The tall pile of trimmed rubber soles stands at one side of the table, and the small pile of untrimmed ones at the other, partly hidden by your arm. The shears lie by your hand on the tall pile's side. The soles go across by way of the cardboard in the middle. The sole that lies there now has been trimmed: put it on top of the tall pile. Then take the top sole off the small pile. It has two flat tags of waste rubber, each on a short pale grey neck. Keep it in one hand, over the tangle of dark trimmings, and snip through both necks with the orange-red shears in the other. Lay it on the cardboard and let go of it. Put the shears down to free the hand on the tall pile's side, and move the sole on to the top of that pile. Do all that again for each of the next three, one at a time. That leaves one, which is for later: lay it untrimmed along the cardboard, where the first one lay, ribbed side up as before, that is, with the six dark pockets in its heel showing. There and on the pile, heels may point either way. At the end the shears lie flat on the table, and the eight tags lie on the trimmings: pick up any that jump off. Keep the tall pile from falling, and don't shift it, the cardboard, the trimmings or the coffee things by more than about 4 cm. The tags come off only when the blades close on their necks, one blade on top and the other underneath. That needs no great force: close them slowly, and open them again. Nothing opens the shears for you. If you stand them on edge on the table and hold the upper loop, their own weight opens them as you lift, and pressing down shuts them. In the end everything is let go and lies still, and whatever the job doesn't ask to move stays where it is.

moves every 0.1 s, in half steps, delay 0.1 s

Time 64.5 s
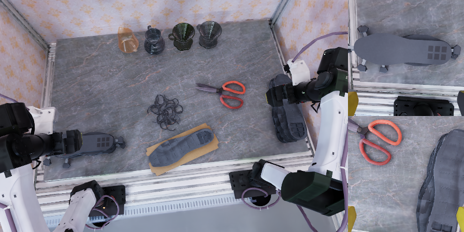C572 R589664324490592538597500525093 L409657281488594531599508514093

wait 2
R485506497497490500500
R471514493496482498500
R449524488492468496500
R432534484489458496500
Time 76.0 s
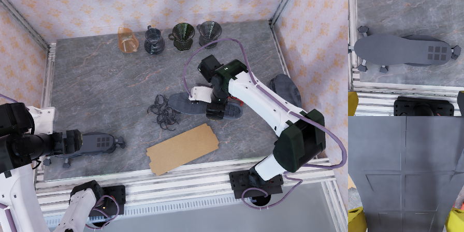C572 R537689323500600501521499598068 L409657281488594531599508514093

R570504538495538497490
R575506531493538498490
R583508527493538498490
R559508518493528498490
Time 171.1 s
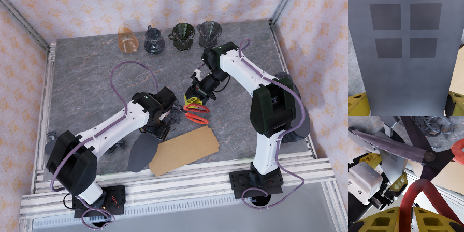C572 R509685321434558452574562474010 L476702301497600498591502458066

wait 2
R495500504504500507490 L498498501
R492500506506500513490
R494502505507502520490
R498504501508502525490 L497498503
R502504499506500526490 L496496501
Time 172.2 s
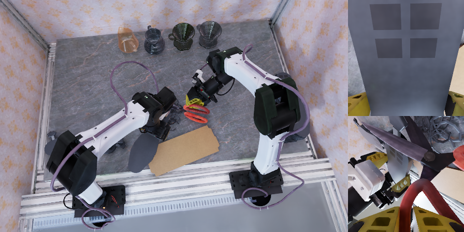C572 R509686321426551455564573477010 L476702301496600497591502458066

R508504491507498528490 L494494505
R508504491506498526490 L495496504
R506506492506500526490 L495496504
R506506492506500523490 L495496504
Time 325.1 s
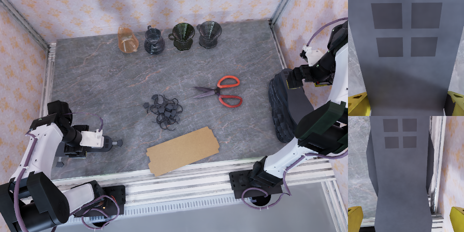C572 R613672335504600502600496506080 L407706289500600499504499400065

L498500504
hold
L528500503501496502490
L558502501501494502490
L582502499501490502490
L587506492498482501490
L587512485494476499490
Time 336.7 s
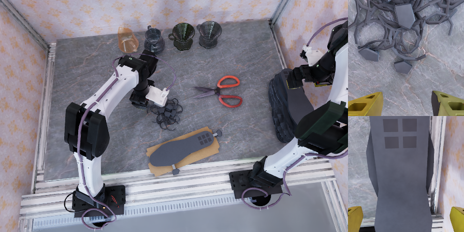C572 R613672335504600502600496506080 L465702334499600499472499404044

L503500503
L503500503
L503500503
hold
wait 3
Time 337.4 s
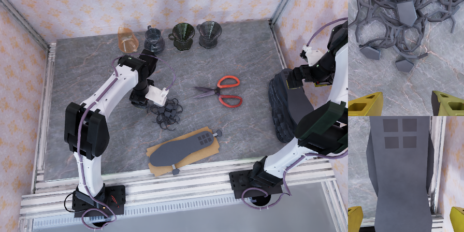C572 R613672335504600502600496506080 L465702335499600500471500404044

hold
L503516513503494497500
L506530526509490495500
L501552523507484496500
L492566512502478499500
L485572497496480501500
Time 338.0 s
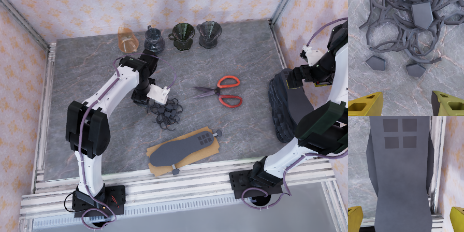C572 R613672335504600502600496506080 L466706338501600504473504404044

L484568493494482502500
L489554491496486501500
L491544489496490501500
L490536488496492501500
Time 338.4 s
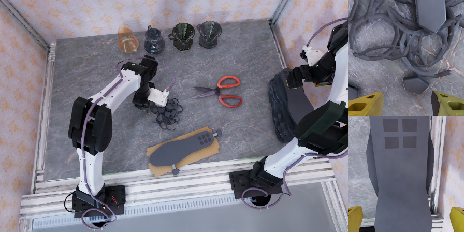C572 R613672335504600502600496506080 L465714338500600503478502403044

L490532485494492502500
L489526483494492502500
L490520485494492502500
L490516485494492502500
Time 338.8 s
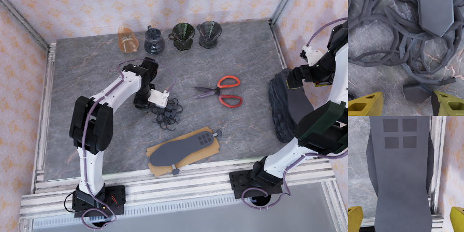C572 R613672335504600502600496506080 L465717338500600503478502402044

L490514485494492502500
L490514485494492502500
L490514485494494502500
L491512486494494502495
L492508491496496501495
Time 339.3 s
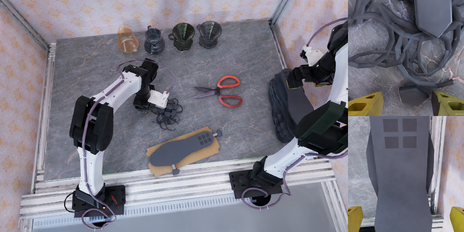C572 R613672335504600502600496506080 L465718337499600501480501402043

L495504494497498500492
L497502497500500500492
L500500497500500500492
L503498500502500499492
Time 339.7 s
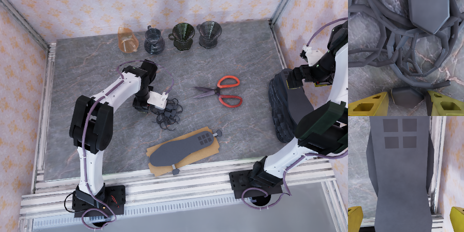C572 R613672335504600502600496506080 L463720336499600500482499402033

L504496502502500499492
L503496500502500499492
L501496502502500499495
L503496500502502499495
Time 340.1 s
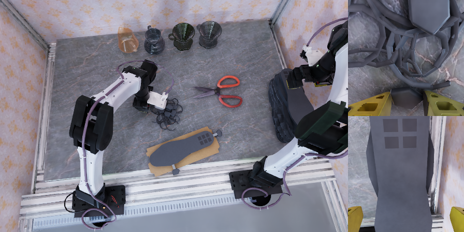C572 R613672335504600502600496506080 L463720336499600500482499402028

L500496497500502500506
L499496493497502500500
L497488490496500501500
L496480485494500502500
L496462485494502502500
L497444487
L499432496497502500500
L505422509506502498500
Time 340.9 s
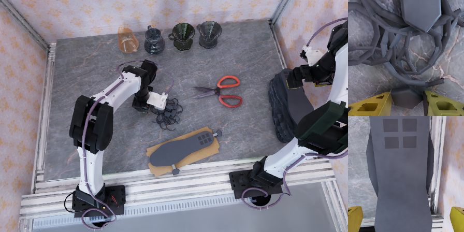C572 R613672335504600502600496506080 L463718335498600498482497402028

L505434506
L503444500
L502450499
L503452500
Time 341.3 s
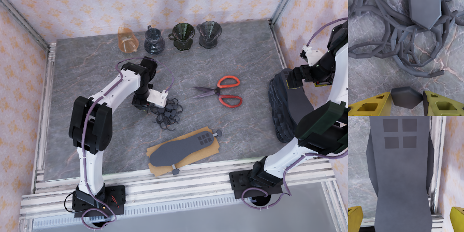C572 R613672335504600502600496506080 L463715336498600498482498402028

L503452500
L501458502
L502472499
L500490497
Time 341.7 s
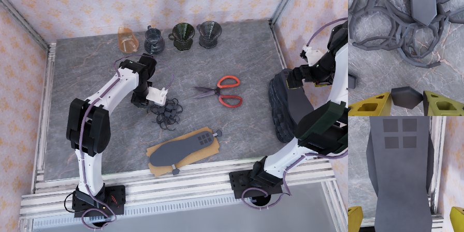C572 R613672335504600502600496506080 L464710337499600501482501402028

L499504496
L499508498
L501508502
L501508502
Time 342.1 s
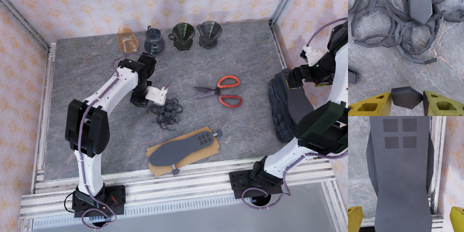C572 R613672335504600502600496506080 L464708336499600501482500402028

L501506502
L501506502
L501506502
L501506502
L501506502
L501506502
L520506496496504501500
L539504491493508504500
L563506494494510502500
L582514492494514502500
L572518492496510501500
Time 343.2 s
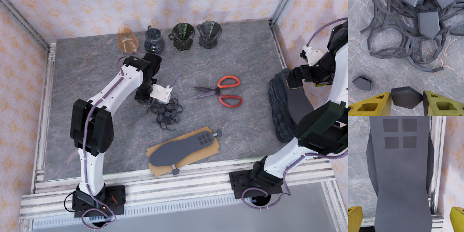C572 R613672335504600502600496506080 L470707339500600503477502403028

L559526495496506501500
L547534497497502500500
L529542494496498501500
L515548487494496502500
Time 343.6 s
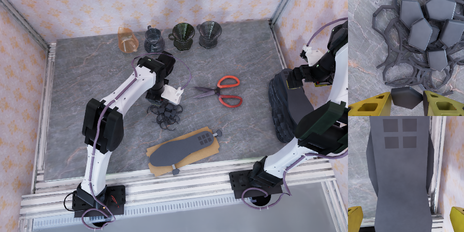C572 R613672335504600502600496506080 L480709339501600503470503405028

L507544489494496502500
L502544490494496502500
L502542490494496502500
L502540490494496502500
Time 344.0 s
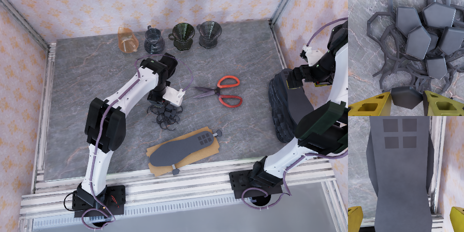C572 R613672335504600502600496506080 L481711338500600502470502405028

L504534492496496501500
L504532492
L504532492
L504530492
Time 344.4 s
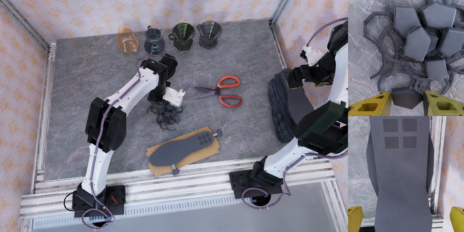C572 R613672335504600502600496506080 L481712338499600501470501405028

L505524493497496500514
L505516496498496501512
L506508498500498500507
hold
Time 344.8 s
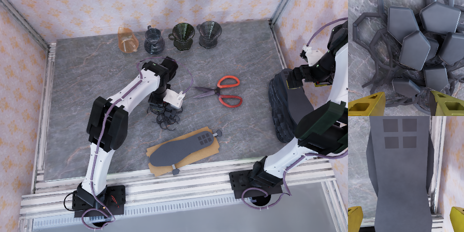C572 R613672335504600502600496506080 L481715337499600500472500404040

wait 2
L492492491494500502500
L487486482491500505500
L484470487493502504500
L482456494493502504500
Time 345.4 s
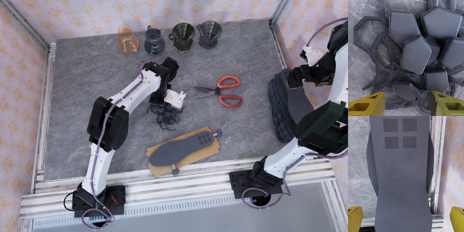C572 R613672335504600502600496506080 L481716337499600500472499404040

L468446521496508501500
L456444547497514500500
L454462538496514501500
L441482536493516504500
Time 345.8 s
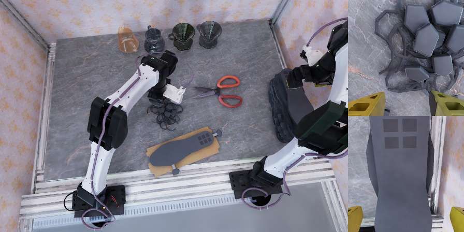C572 R613672335504600502600496506080 L480709342500600502470502405040

L442490527488520505500
L449488535493522504500
L450486531494520502500
L458486512491516502500
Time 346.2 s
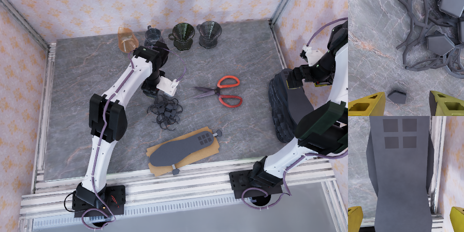C572 R613672335504600502600496506080 L475709349500600502466502406040

L465486508493514504500
L470486507494512502500
L470488507494512502500
L467488507494510502500
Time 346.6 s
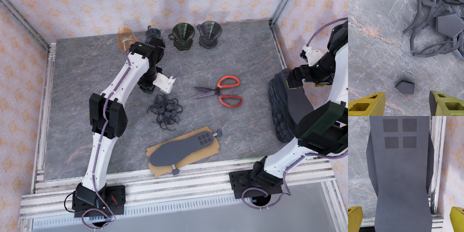C572 R613672335504600502600496506080 L471709354500600502460502408040

L468488508494510502500
L470488507494508502500
L470490504494508502500
L470490499493508501500
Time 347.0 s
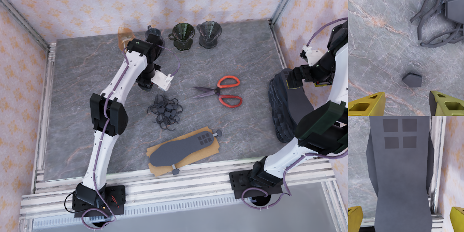C572 R613672335504600502600496506080 L470708357500600503458503409040

L474490493493506501500
L478488492494506502500
L482488491494506502500
L484488493494504502500
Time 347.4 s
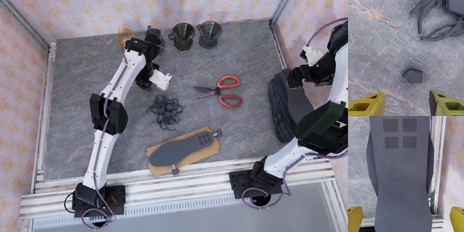C572 R613672335504600502600496506080 L468708358500600502457502410040

L484490493496504501500
L484494490494502502500
L487496490
L492494494
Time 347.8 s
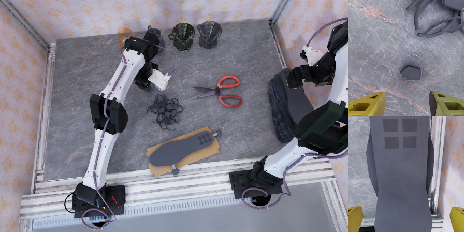C572 R613672335504600502600496506080 L467708357499600501456500410040

L499494498
L501496502
hold
hold
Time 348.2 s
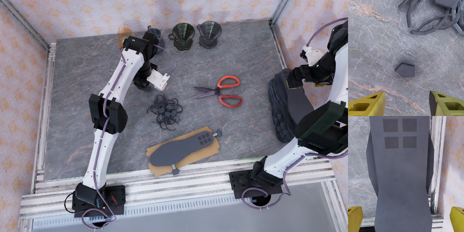C572 R613672335504600502600496506080 L466707356498600499456499410040

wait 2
L506514516507500496500
L509530529512500495500
L507540528512500495500
L506532529513500494500
L505526522512500495500
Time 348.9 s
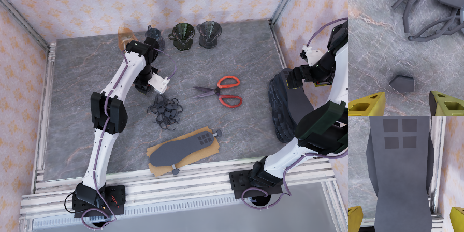C572 R613672335504600502600496506080 L466715355497600496456495411040

L505512522513500494500
L504510520512500495500
L504514517507500496500
L504514517507500496500
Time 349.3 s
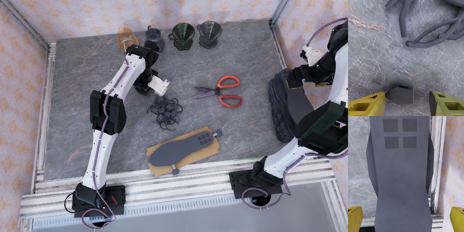C572 R613672335504600502600496506080 L465718355498600497456496411040

L504514517507500496500
L504514517507500496500
L504514517507500496500
L503514516507500496500
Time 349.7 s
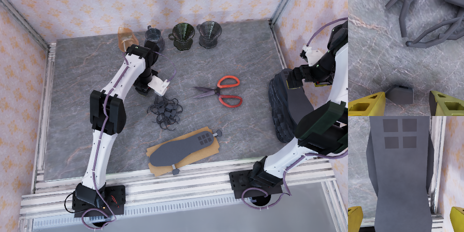C572 R613672335504600502600496506080 L465718355498600497456496411040

L504514517507500496500
L504514517506500498495
L503514516506500498495
L502512514506500498492
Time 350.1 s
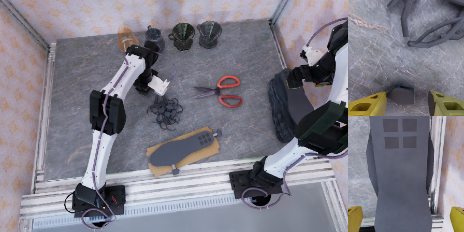C572 R613672335504600502600496506080 L466718356498600498455498411037

L501512507502500499492
L501502504500500500492
L503498500500500500492
L502498499500500500492
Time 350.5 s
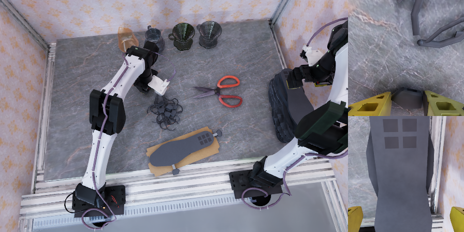C572 R613672335504600502600496506080 L466720357499600500456500410028

L502498499498500501495
L502498499498500501495
L499498493496500501506
L496498483493500501500
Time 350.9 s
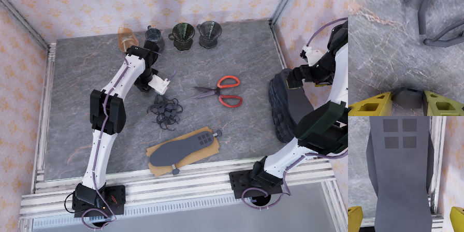C572 R613672335504600502600496506080 L466720358499600501456501410027

L492490475490500503500
L492482468485500504500
L490464469487500503500
L494448477490500503500
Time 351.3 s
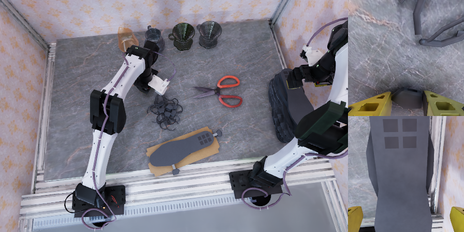C572 R613672335504600502600496506080 L466719357499600500456499410027

L498442491497500500500
L501444502502500499500
L499466493
L496484485494500502500
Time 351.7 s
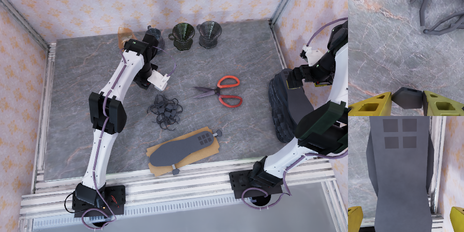C572 R613672335504600502600496506080 L466711359500600503456503410027

L495498478490500503500
L495498481491500502500
L496496485494500502500
L496492485
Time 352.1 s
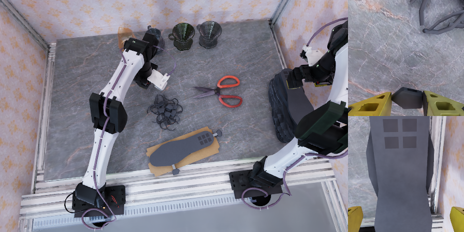C572 R613672335504600502600496506080 L466710359500600502456502410027

L497492487
L498492491
L499492493
L500492497
